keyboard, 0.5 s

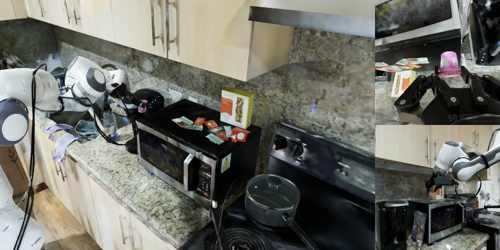R -208 543 1189, 64 66 39, -51 -1 86, 51. Camera 925, 0 48 88, 100 0 0

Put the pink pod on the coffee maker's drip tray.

> a50 r3 w15 q8 x41
